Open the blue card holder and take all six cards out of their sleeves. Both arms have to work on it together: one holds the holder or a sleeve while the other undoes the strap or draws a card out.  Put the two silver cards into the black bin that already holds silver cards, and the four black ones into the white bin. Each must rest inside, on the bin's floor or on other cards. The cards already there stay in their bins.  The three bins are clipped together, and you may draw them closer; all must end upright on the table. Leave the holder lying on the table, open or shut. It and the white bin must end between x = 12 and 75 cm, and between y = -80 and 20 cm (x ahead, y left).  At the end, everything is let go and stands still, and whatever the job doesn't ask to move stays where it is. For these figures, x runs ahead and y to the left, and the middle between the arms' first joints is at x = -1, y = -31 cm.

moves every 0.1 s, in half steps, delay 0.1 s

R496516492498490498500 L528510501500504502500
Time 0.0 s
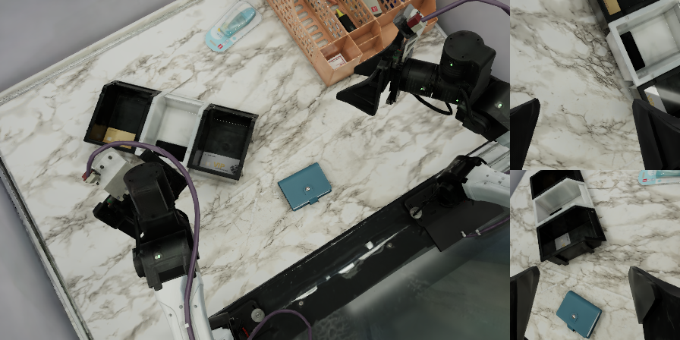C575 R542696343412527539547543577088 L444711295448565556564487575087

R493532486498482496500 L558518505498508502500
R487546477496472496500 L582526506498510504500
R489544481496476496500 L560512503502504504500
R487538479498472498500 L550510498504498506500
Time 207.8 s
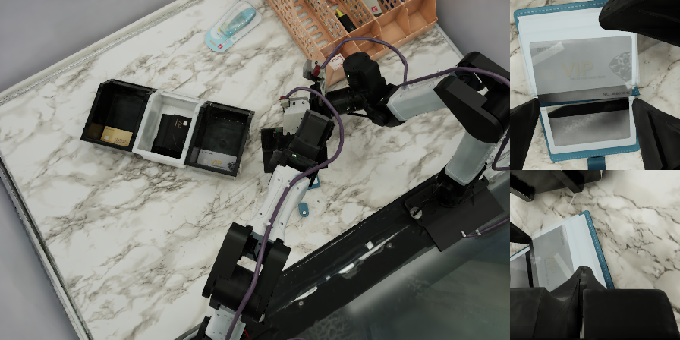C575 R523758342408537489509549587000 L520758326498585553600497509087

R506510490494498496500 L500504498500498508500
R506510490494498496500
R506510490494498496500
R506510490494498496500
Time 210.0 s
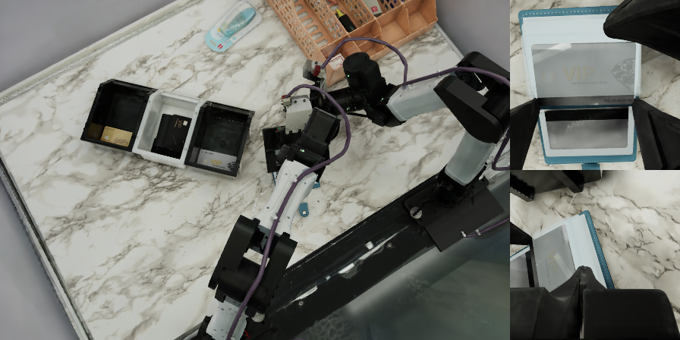C575 R523758342408537489509549587000 L520759327491585552599501516087

R506510490494498496500
R506510490494498496500
R508510490494498496500
R506510490494498496500
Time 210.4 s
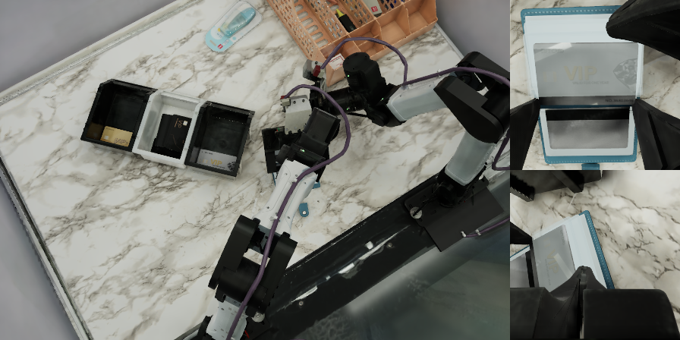C575 R523758342408537489509549587000 L520759327490585551598501517087

R506510490494498496500
R508510490494498496500
R506510490494498496500
R506510490494498496500
R506510490494498496500
R506510490494498496500
R506510490494498496500 L500500500500500500492
R506510490494498496500 L500500500500500500492
R506510490494498496500 L500500500500500500493
R506510490494498496500 L500500500500500500495
R508510490494498496500 L500500500500500500495
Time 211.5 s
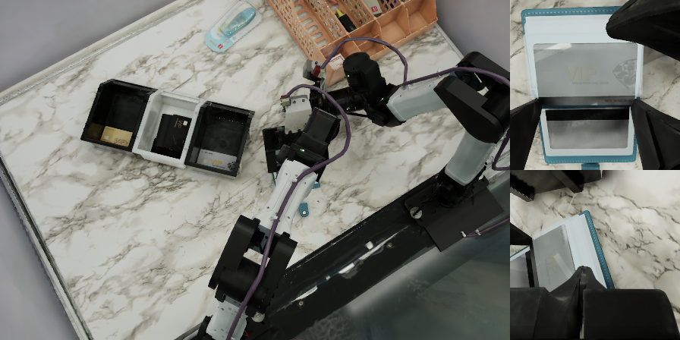C575 R523758342408537489509549587000 L520759327490585552598501518084

R506510490494498496500 L500500500500500500495
R508512490494498496500 L500500500500500500505
R506510490494498496500
R508510490494498496500
R508510490494498496500
R506510490494498496500 L500498494
R506510490494498496500 L501498488
R508510490494498496500 L503498480
R506510490494498496500 L503496474
R508510490494498496500 L503496468
R506510490494498496500 L504496464
R506510490494498496500 L504496460
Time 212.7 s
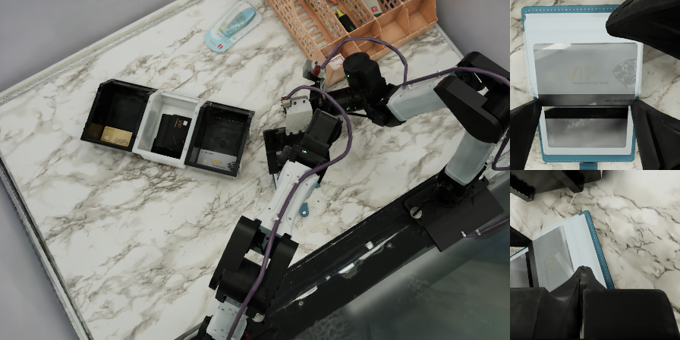C575 R523758342408537489509549587000 L520759327489585552598502519084

R508510490494498496500 L504496460
R508510490494498496500 L504496462
R506510490494498496500 L501496468
R506510490494498496500 L501496474
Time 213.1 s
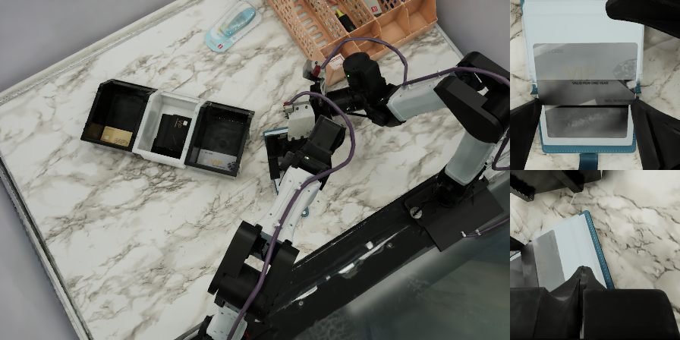C575 R523758342408537489509549587000 L521759324488584552598502519084

R508510490494498496500 L501496478
R506510490494498496500 L501496480
R506510490494498496500 L501496480
R506510490494498496500 L501496480
R506510490494498496500 L501496482
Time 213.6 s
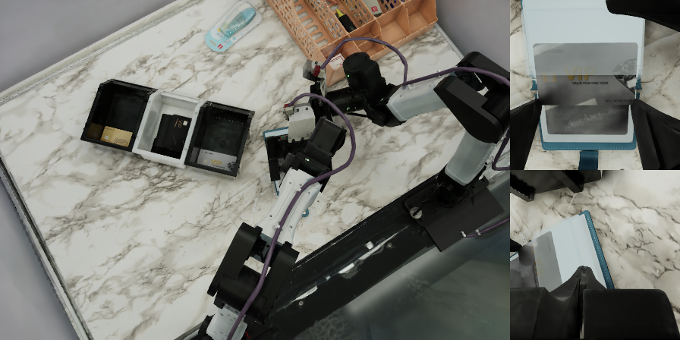C575 R523758342408537489509549587000 L521759322488584552598502518084

R506510490494498496500 L500496490
R506510490494498496500 L500496496
R506510490494498496500
R506510490494498496500
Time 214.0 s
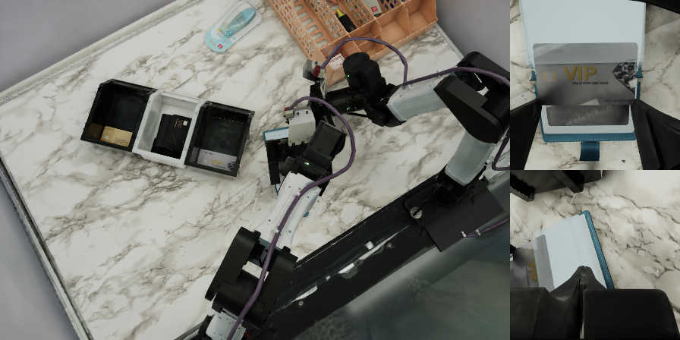C575 R523758342408537489509549587000 L521759320490585551598502517084

R506510490494498496500
R508510490494498496500
R508510490494498496500
R506510490494498496500
R506510490494498496500
R506510490494498496500
R506510490494498496500 L501498488
R508510490494498496500 L505498472
R508510490494498496500 L508488462
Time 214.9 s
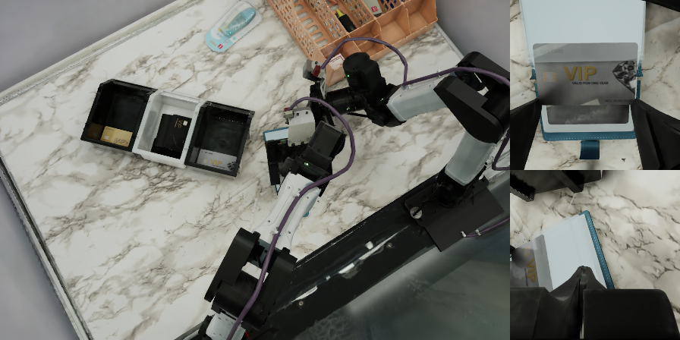C575 R523758342408537489509549587000 L521759319490585551598501518084

R506510490494498496500 L512476463
R506510490494498496500 L505448476500500500500
R506510490494498496500 L493428488498498502500
R508510490494498496500 L488432497
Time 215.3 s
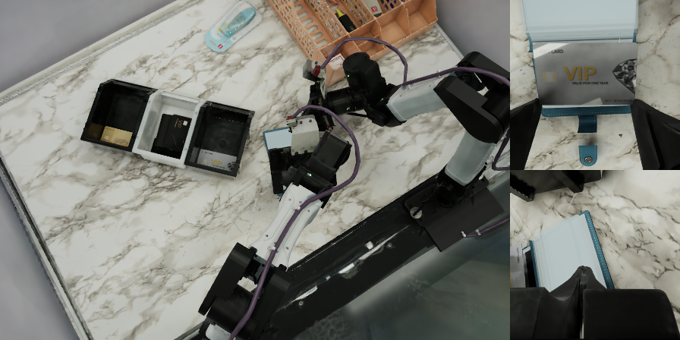C575 R523758342408537489509549587000 L523754314492586551599500516084

R504506494494498496500 L485420511494498500500
R502502498494498496500 L477416515492498500500
R500498500494498496500 L471418515488498499500
R498488504494498496500 L459434516488484499500
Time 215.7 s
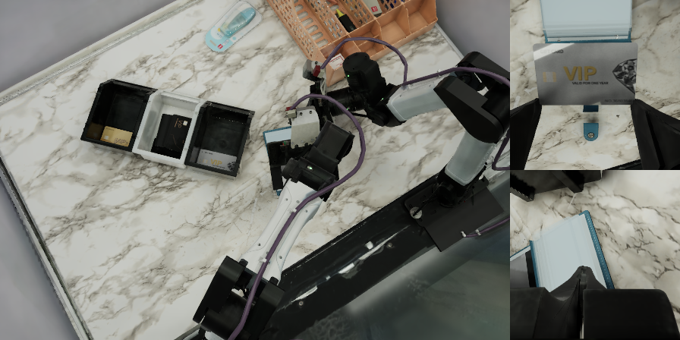C575 R523758342408537489509549587000 L522743315492586550598499518084

R496478508494498496500 L455452514486472497500
R494456508 L449474516486462497500
R494434508 L443490521486452495500
R494436510 L439506527484448495500
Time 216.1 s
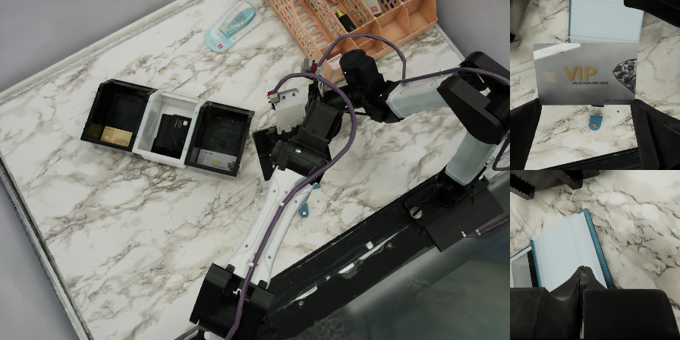C575 R524758341410542487512553584000 L515732318488588547595497531084

R485438517510498510500 L437514529482446497500
R477434519525490515520 L436512531484446497500
R477428515535482518520 L438508531486446497500
R482426507543476516517 L436508531486446497500
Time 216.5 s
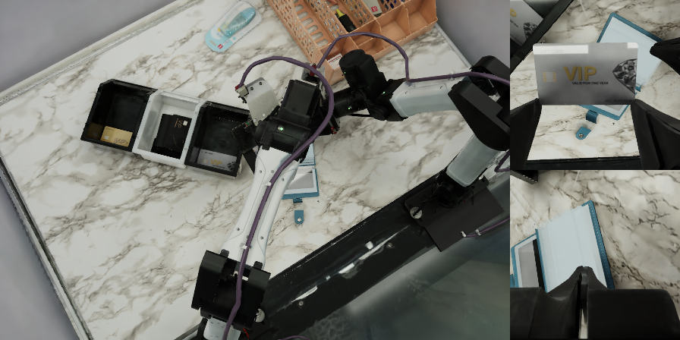C575 R527757338414547482515557581010 L506732323480591538584495554084

R484426509549474516500 L434508531486444497500
R481426511553472518500 L433510529486444497500
R477422511555470521500 L433512527484444497500
R477420513555470521500 L435512525484444497500
